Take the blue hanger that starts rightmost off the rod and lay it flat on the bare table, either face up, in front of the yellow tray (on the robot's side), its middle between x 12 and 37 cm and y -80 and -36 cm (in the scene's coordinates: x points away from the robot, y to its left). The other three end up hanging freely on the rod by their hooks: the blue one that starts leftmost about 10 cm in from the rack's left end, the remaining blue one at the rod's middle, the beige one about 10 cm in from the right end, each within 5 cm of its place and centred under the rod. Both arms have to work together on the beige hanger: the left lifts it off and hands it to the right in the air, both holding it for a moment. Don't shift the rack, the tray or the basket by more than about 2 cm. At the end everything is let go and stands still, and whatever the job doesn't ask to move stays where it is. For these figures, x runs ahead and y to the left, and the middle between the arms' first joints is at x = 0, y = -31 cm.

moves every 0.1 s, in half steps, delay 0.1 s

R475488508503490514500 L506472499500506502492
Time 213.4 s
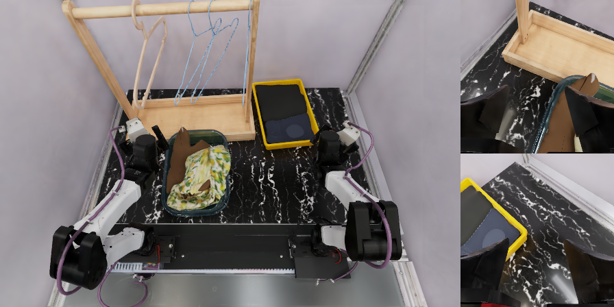C560 R594707385557535574574518435087 L419696380466533588591486540087

R451476517504480526500 L510446498500512502492
R428462524508472539494 L514418499500520502487
R414440534514468546494 L519386501505522503492
R406432534517466549493 L521378501507524502488
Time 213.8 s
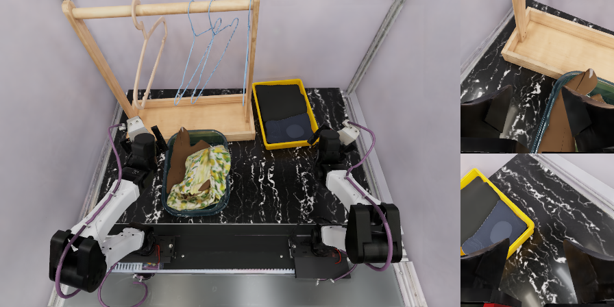C560 R589706386548541578576525440083 L420692379470535589593488536075

R401438531513464550500 L522388497503524505493
R397440526511464551495 L521402493500526506491
R395436525511464551500 L520404491500526506495
R420446518510474539500 L515426492499518504500
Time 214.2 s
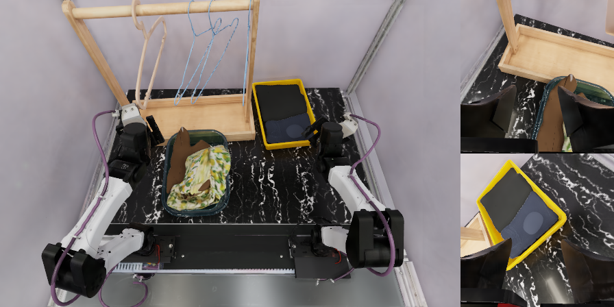C560 R576699390525545586576545454077 L423677380479533592596488526064

R420442516508474539500 L516422492501518506500
R418438517508472541500 L520420491501520506500
R406426522510468547494 L523404494501522506500
R399422524511466551494 L524394498503522505500
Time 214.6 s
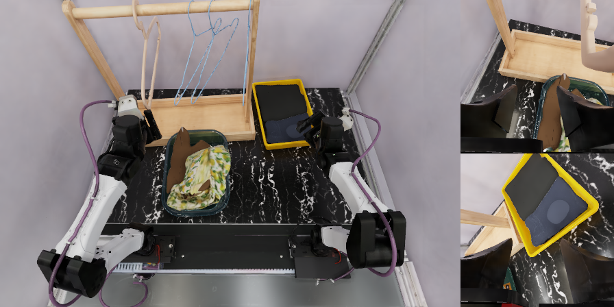C560 R565693392507546589571560463075 L425667378486534593598490518062

R394426523509464551493 L521398503502522508500
R393428519507462552500 L517406504500522508500
R393422519509462553495 L510408508498520509500
R393414519509462553500 L505408513500520508500
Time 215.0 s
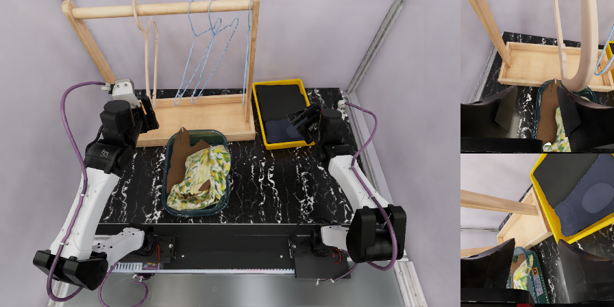C560 R552685394483543588560576474068 L428652380494532594599492509062

R393408519512462555494 L505412519502518508500
R392398521514462554500 L506416525502518508500
R394394521516462554494 L510422532502518508500
R396390520516462554500 L510424541502518508500
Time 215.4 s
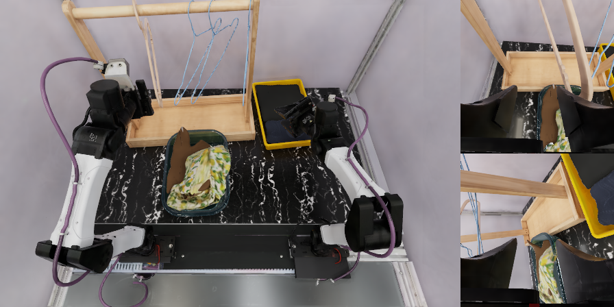C560 R539678397460537584543588481061 L428640384499532595600495503062

R398392520516464554495 L509434545503516505500
R402392519516464554500 L508440549503516505500
R427408512517472541500 L506456533503512505500
R428410516517472541500 L509470543503512503500
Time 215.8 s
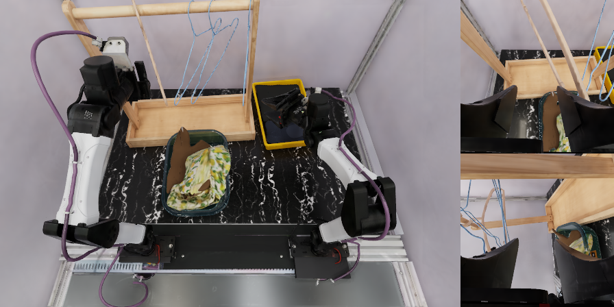C560 R525670400440525576524596487057 L429632392503533594600498497062

R430412518517472541500 L508482548505510503500
R438418518517474535500 L507480544507508502500
R443432521517480525500 L504482538507506502500
R453440520517488516500 L505472530510504499500
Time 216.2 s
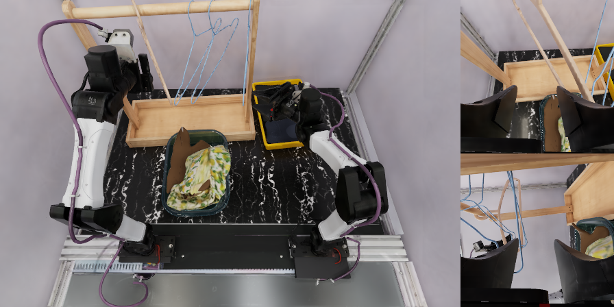C560 R517665403430514570509599488057 L430635399506537593600499494062

R456442523517492510500 L502462526514504499500
R460450522515494509500 L502460524516504498500
R468460520514498507500 L502462522514504499500
R474464519512500505500 L503462522516502500500
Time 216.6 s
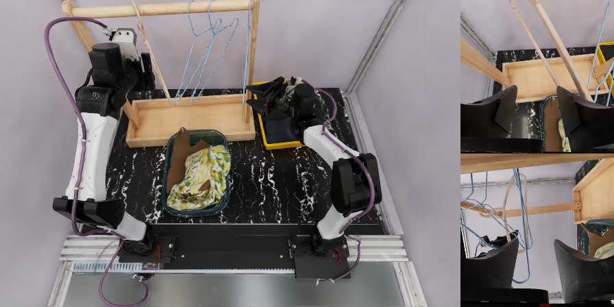C560 R511662406426510567505599491057 L430636402506538592600499494062

R478464518512500505500 L503460522516502500500
R480462518514500505500 L503458520516502500500
R482464519512500505500 L501462520516502500500
R480466518511500503500 L503462522515502500500
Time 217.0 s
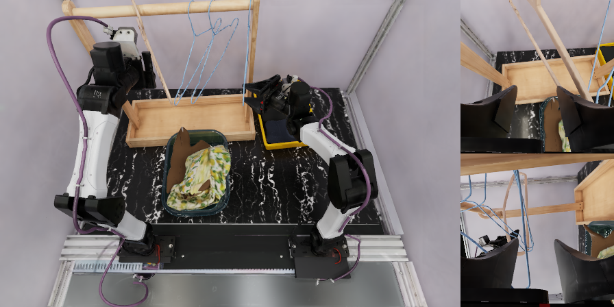C560 R508661408426510566505599491057 L430637404506538592600499494062

R483466515511500503500 L502460518516502500500
R486466510511500503500 L501458514516502500500
R491470506511502503500 L501456510516502500500
R493472506511502503500 L502458510516502500500
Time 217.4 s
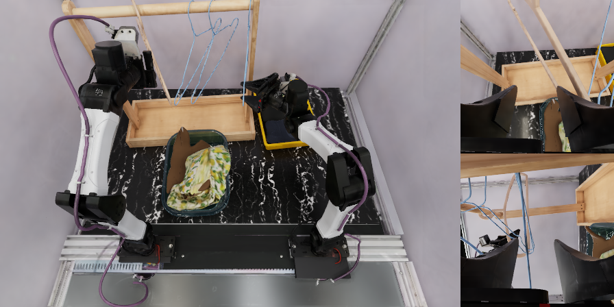C560 R507661409425509566504600491057 L430637405506538592600499494062

R493472506511502503500 L502458508515502500500
R493472504509500504500 L500458508515502500500
R493472504509500504500 L502462508514502499500
R497476503509500502500 L501472506510502499500
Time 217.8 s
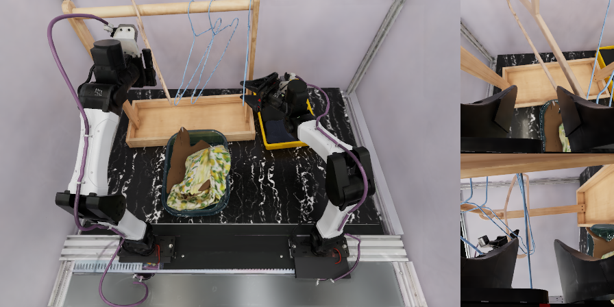C560 R506660410426508566504600493057 L430634406507535594600499493062

R499486502 L501488504
R500496502 L500496500
hold
hold
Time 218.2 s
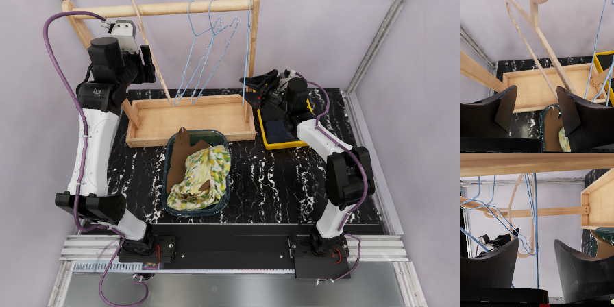C560 R506657410426505567503600496057 L431631407507531595600499492062

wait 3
L498486478
L497470455
L504464443498494500500
L511468437498488499500
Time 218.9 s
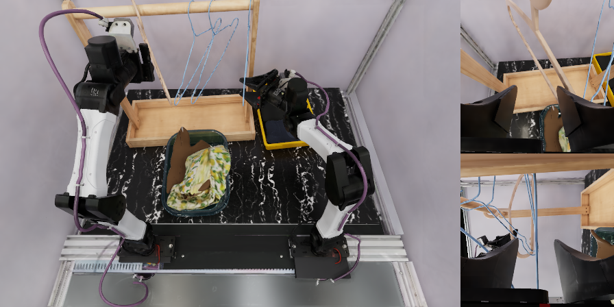C560 R506657410426505567503600496057 L430628405508530595600499492062

L524484447496472499500
L536492454496460499500
L536498464498446499504
L527506477497438497500
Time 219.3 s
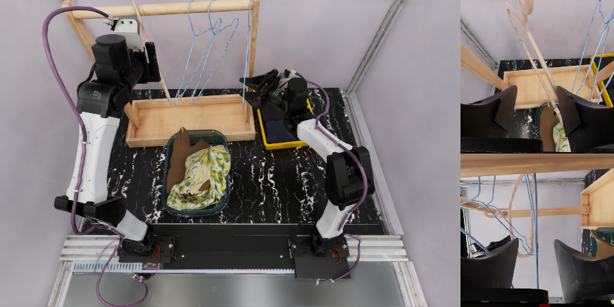C560 R506657410426505567503600496057 L438624399502529596600500498062

L506530499493436498506
L491546513492442500500
L477544506492454502500
L471534501496468501500
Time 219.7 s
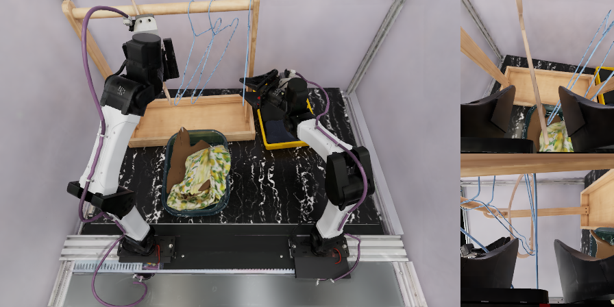C560 R506657410426505567503600497057 L443625401482529594598499519068

L475522498498478500500
L478522502498486499500
L481522505500488498500
L485524508500490498500
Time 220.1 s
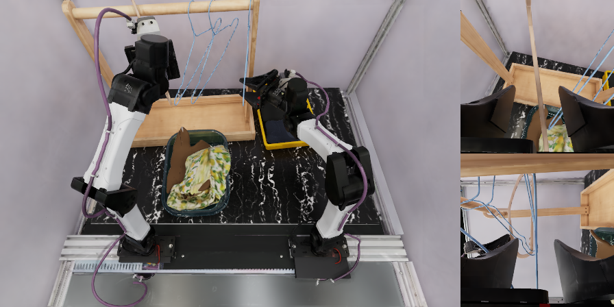C560 R506657410426505567503600496057 L442628402475530592597500526068

L485524508500490498500
L485518508500492498500
L487516505501492498500
L490516502500494498500
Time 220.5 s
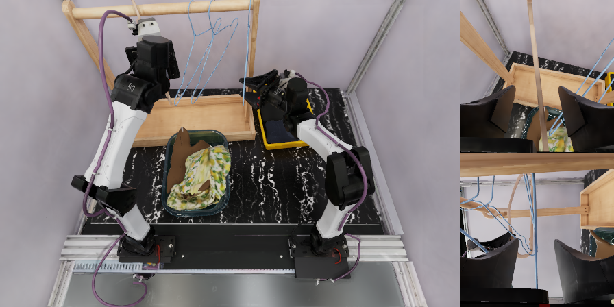C560 R506657410426505567503600496057 L440630405474530592596500528068

L494518500
L494510493
L494510493
L494510493
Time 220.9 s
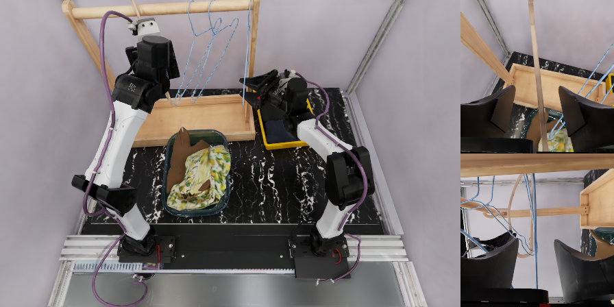C560 R506657410426505567503600496057 L440631405473529592596500528068

L494510493
L494508493
L494504491
L494498491
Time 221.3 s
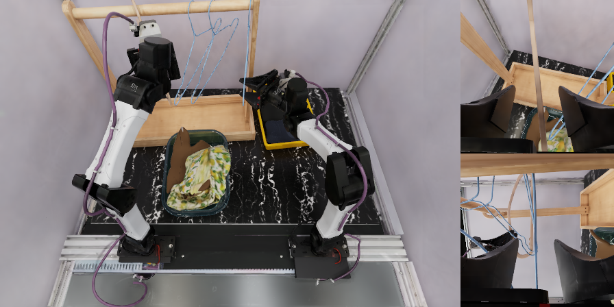C560 R506657410426505567503600496057 L440633406473531591596500528068

L492494492
L492490492
L494492493
L495496497
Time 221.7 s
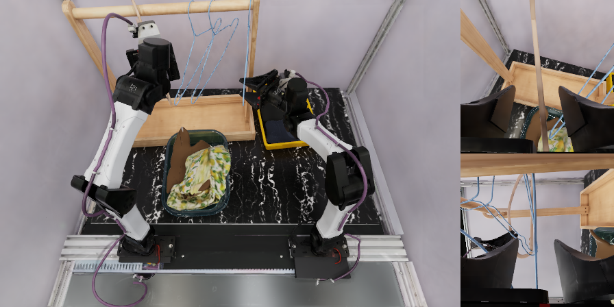C560 R506657410426505567503600496057 L440632405472530591596499529068

hold
L500504502
L500504502
L500504502
L500504502
L500504502
L500504502
L500504502
L502504501
hold
L502504501
L502504501
R500500500500500500460 L502502501499500502460
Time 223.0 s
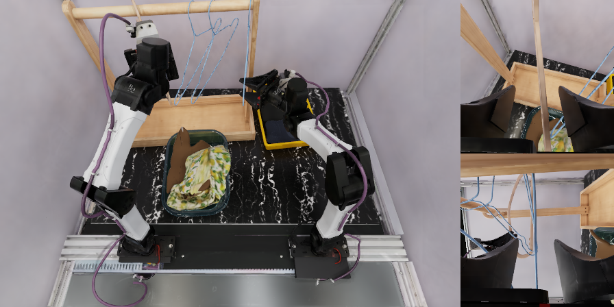C560 R506657410426505567503600496057 L439631404472530591595499530068

R500500500500500500460 L502502501499500502460
R500500498500500500460 L502502501499500502460
R500500500500500500481 L500502502499500502470
R500500500500500500488 L500502502498500500475
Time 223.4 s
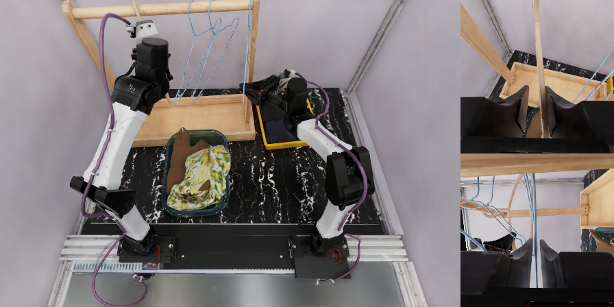C560 R506657410426505567503600496008 L439631404471530591595499530017

L500502502498500500491
L502502501500500500494
L502502501500500500493
L502502501500502500493
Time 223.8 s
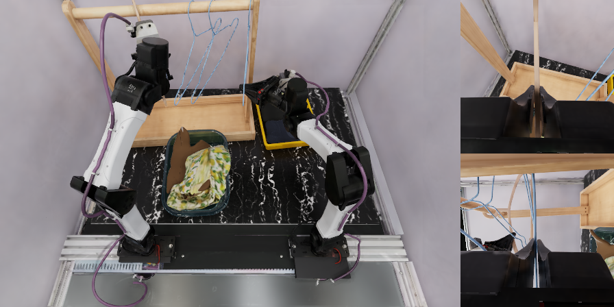C560 R506657410426505567503600496004 L439631404471530591595500531007

R499484494 L497492495
R495470489 L495484487504500499493
R493454481 L493472479507502496493
R491438473 L491462471511502495493
R486420454 L483446459515500494493
R486406436 L480432445518502491493
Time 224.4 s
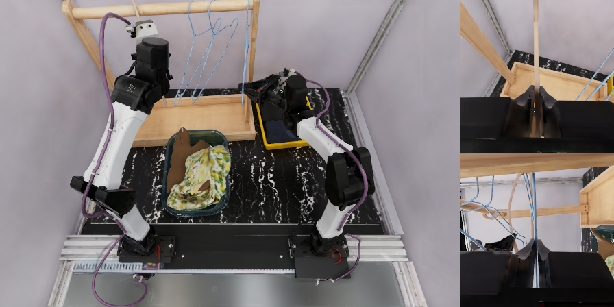C560 R505656410425508566504600493004 L439631404471530591595500531007

R484408413507500502497 L479430435518504491493
R487418400509500502497 L483436432518504491493
R491440407506500500497 L493450438515506494493
R509486415507492488497 L502470435509510496493
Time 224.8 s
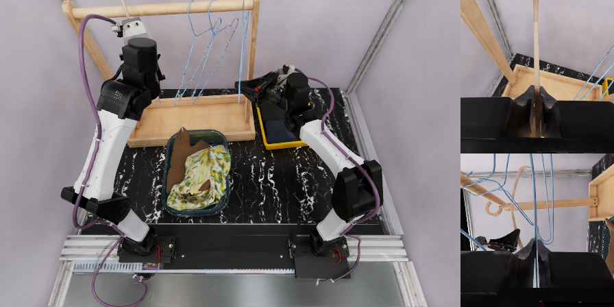C560 R501643399424505565503600496004 L436624397472525593595495530007

R527524427510484475497 L513484431505516497493
R544556431511478462497 L515492422503518497493
R556564428516472457497 L513490414505520497493
R547546443513478468497 L510484435507516496493
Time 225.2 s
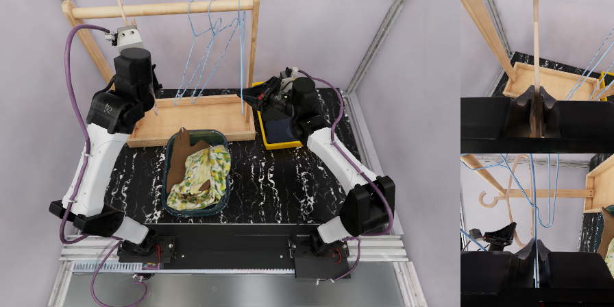C560 R504644389421510561513599502004 L437623388476525594597495526007

R546544439516474467497 L511484437507518496493
R547550434515470463497 L513490439505520497493
R542548446511476470497 L515500453503518497493
R550550446513476468497 L514498443503522497493
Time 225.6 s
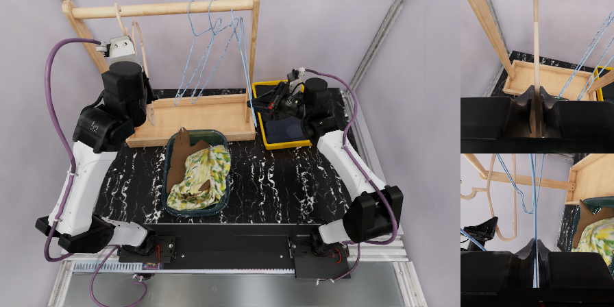C560 R511650383418519554529595510004 L437622378482523596598494520007

R553550441516472465497 L511494437505522497493
R544542447513476470497 L513496447506520499493
R553540447515476469497 L512494441508522498493
R556534445519474468497 L511494437508524498493
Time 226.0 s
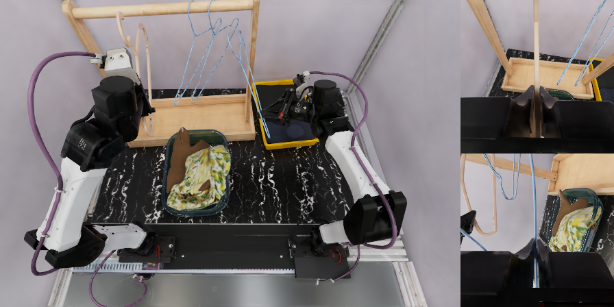C560 R519658378417530548542589517004 L438622370489523597599493512007

R569536445522472465497 L513498429508528498493
R575540446524472463497 L513494422510530498493
R573548446522470464497 L509492423512530497493
R571556447520470464497 L509492428512530497493
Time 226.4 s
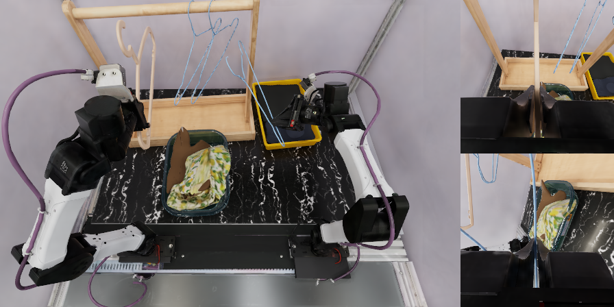C560 R529665374420540544555578528004 L439622360500520598600492501007

R547544457513474476497 L509496454508522498493
R546548462511474479497 L513498462508522500493
R549552465511474479497 L516498465508524500493
R542540471510478483497 L520502474506522500493
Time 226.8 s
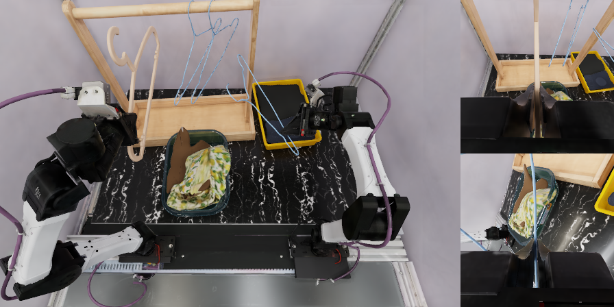C560 R538672370423550541564566540004 L438620350510514598599490491007

R548544471512478481497 L518494475508522500493
R551546473515478480497 L520490474512522497493
R549542475514480480497 L523492476510522499493
R556552478513480478497 L526488479512524497493
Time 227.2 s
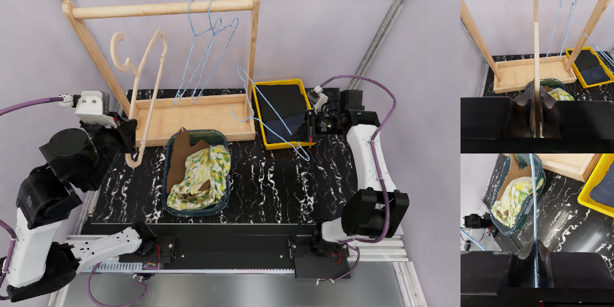C560 R547679368426555539567554550004 L439621346518513598598492483007

R558562477511478477497 L527478483513522495493
R556564478511480477497 L528480487513522495493
R560570477511480477497 L536478489515524492493
R559574473511478477497 L544476493515524492493
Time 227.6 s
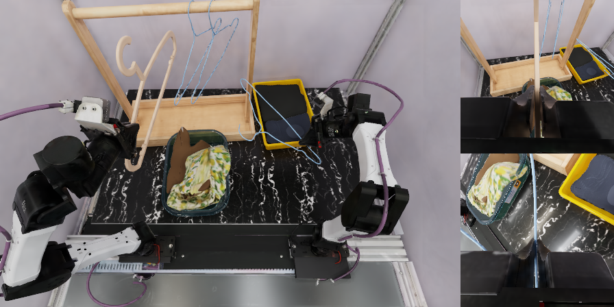C560 R556686368431561539569540560004 L441620344525511596597494476007

R557578473509478477497 L546476495515526492493
R559584473507476478497 L556474500516526492493
R557586473507476478497 L559474506516526492493
R555582474507476478497 L561474505516526492493
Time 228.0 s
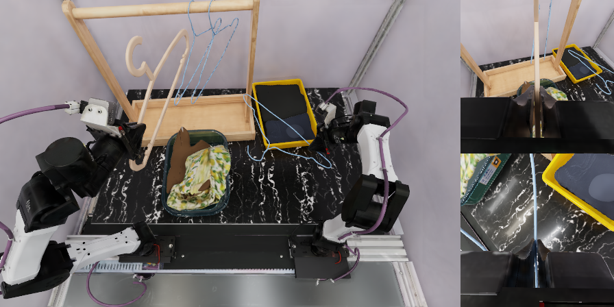C560 R566696368437567539568525569004 L446620344533508594595495468007

R553584474507474478497 L566472508516526492493
R552586479509472477497 L569472511515526492493
R549582481509474479497 L572474515515524494493
R545588482509474479497 L574476516515524494493
